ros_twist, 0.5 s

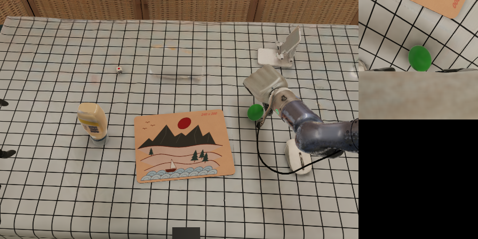R 507 -192 78, 0 0 -100, 86 51 0, 66, tips -18 88 127, -32 142 142, -36 80 97, -44 81 71, -62 81 66. L 343 412 179, 55 -36 -75, 83 16 54, 98, tips 4 71 140, 17 156 145, 22 76 85, 36 80 71, 53 80 66. Camera -23 2 845, 52 3 -85, 4 -100 -1

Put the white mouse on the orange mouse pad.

right_twist: {linear: {x: -0.046, y: -0.037, z: 0.014}, angular: {x: 0.04, y: 0.08, z: -0.62}}
right_gripper: {position: 0.078}
right_thumb: {thumb_x: -0.001, thumb_y: -0.002, thumb_z: 0.002}
right_index: {index_x: 0.000, index_y: 0.005, index_z: 0.000}
right_middle: {middle_x: 0.000, middle_y: 0.000, middle_z: 0.000}
right_ring: {ring_x: 0.000, ring_y: 0.000, ring_z: 0.000}
right_little: {little_x: 0.000, little_y: 0.000, little_z: 0.000}
left_twist: {linear: {x: 0.000, y: 0.000, z: 0.000}, angular: {x: 0.00, y: 0.00, z: 0.00}}
left_gripper: {position: 0.103}
left_thumb: {thumb_x: 0.000, thumb_y: 0.000, thumb_z: 0.000}
left_index: {index_x: 0.000, index_y: 0.000, index_z: 0.000}
left_middle: {middle_x: 0.000, middle_y: 0.000, middle_z: 0.000}
left_ring: {ring_x: 0.000, ring_y: 0.000, ring_z: 0.000}
left_little: {little_x: 0.000, little_y: 0.000, little_z: 0.000}
